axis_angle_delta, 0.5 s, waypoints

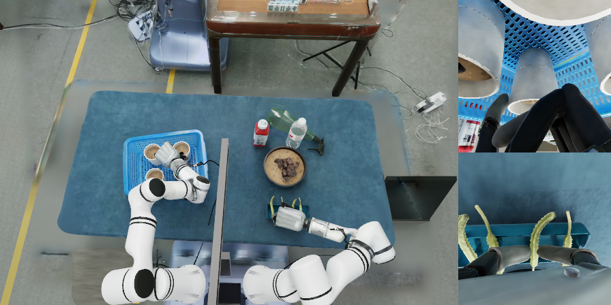R 268 -227 45, 39 7 -92, 1 100 8, 6, tips -4 102 108, -18 106 142, -21 81 87, -36 80 73, -52 81 66. L 514 208 91, 51 -35 -79, 58 82 0, 70, tips 5 78 137, 17 139 148, 23 71 93, 31 80 72, 46 87 62. Camera 16 -29 1314, 38 2 -93, 1 -100 -2

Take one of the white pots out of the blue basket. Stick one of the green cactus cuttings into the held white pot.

right position: 1.3 1.0 6.1; rotation: 0.52 0.64 -0.56 8.1; gripper: 0.2
left position: -0.1 0.0 5.9; rotation: 0.65 -0.45 -0.61 0.2; gripper: 4.5; thumb: 0.0 0.0 0.0; index: 0.0 -0.1 0.0
